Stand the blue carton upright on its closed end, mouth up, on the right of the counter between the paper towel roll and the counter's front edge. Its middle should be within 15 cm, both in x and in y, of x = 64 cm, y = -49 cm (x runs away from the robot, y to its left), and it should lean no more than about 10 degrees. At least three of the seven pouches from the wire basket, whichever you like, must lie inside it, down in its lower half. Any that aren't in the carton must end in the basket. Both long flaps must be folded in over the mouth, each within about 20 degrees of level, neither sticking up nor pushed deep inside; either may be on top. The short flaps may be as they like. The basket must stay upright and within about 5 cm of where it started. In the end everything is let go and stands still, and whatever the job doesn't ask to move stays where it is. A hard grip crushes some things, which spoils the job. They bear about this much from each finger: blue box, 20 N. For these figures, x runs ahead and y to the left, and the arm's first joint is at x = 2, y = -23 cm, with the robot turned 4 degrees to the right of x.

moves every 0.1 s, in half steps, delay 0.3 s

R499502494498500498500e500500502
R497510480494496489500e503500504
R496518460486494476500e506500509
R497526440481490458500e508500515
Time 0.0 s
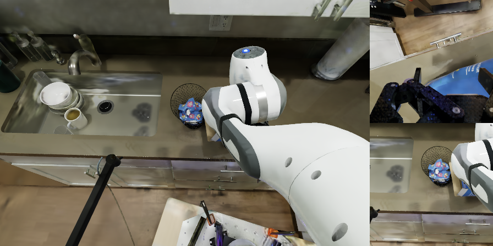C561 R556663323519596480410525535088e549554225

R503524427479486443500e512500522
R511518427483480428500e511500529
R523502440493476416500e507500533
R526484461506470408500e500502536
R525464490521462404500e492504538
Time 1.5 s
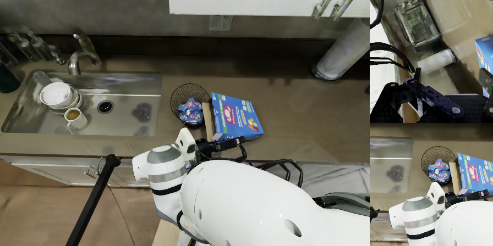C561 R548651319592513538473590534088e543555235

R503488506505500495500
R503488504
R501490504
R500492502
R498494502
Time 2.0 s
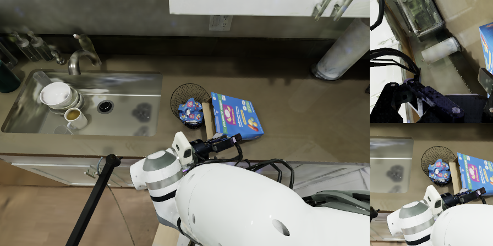C561 R547649321591509541474589537088e543555236

hold
hold
hold
hold
R496530499498492502500
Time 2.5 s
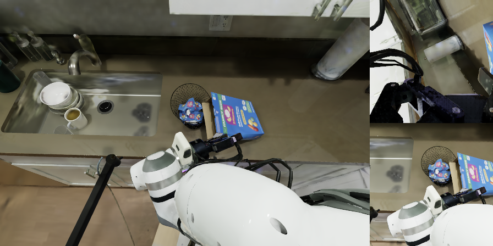C561 R547648321591507542476589538088e542556237

R493560497496482503500
R493572495497480505500
R497590492495474505500
R497598492495470507500
R497584494495474507500
R502584498493470507500
R503586504493464507500
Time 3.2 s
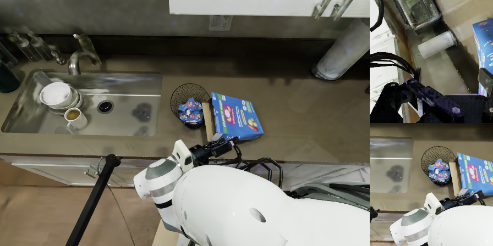C561 R546658321586507551471589535088e539556239

R509586517491458507500
R518584523491454509500
R530572534491456509500
R537562539491458509500
R532546525491472507500
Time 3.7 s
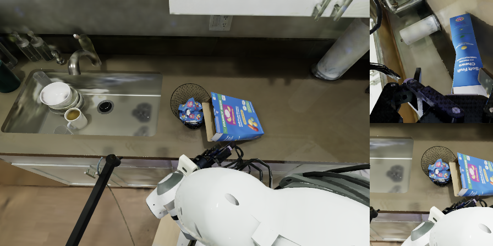C561 R545670324573509568464589527088e537558242

R532538521491480507500
R525530518491484506500
R524528521491486506500
R524526512491492506500
R524526508491496506500
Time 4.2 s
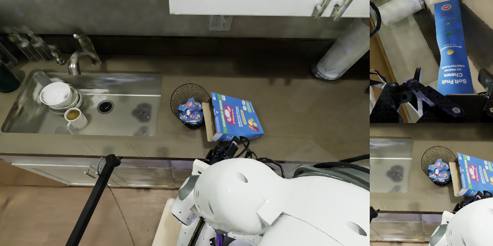C561 R549678332555511583458589517088e539558245

R521524505493498505500
R519524505493498505500
R519524505493500505500
R519524507493500505500
R520524509493502505500
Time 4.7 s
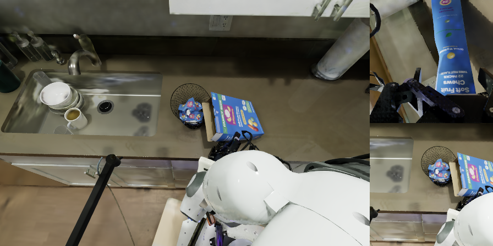C561 R551679336550511586457589514088e540558247

R517522505491502506500
R512522502491502506500
R510520498491502506500
R508520497493502505500
R508520497493502505500
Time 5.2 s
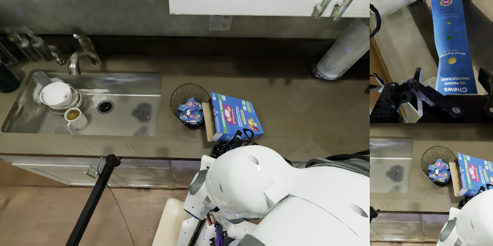C561 R553680338550511586457589514088e540558248

R508520497493502505500
R508516497495502505500
R504510499
R500504498
hold
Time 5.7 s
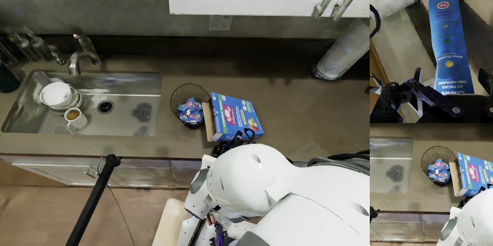C561 R554681338550514585455589512088e541558249

R496498499
hold
hold
hold
hold
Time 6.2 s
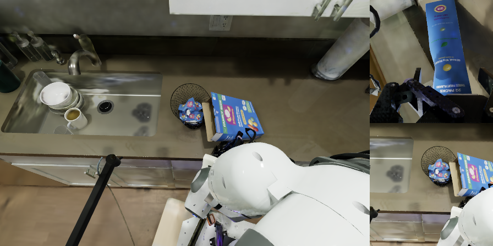C561 R554682338550515585454588511088e541558249

hold
R502498500500500500460
R502498500500500500460
R500498500500500500463
R500498500500500500473
R500498498500500500483
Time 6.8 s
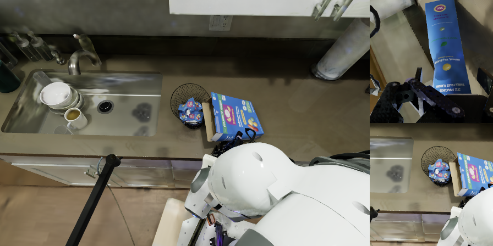C561 R554682338550515585454588511075e541558249

R500498498500500500494
hold
hold
hold
hold
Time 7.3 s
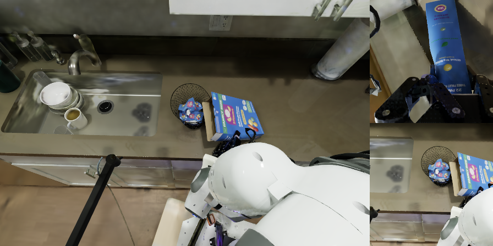C561 R554682338550515585454588511049e541558249

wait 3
R500486498
R501474496500502498500
R508470485497510492500
R516470475496518486500
R524478458493530481500
R526484449492538477500
R528488445493542471500
R526492449495542466500
R533500450492540465500
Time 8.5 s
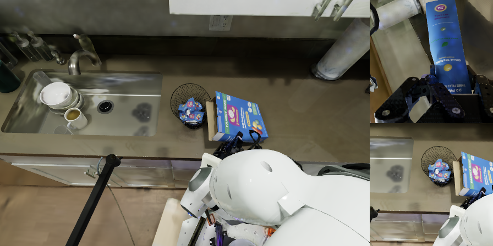C561 R557679334559516579458590513049e542557246

R537510450492536463500
R545516450492532463500
R549520450490528463500
R553522451490522463500
R550520456490516465500
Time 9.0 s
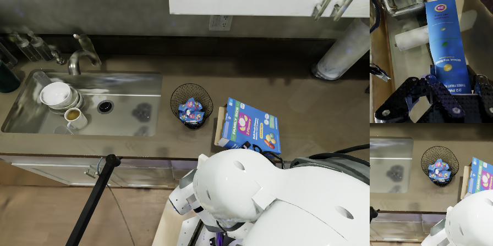C561 R564679323578510562475595517049e537560249

R545516463493512469500
R540512469496508474500
R537506476499506478500
R533502481499506480500
R530498483501506482500
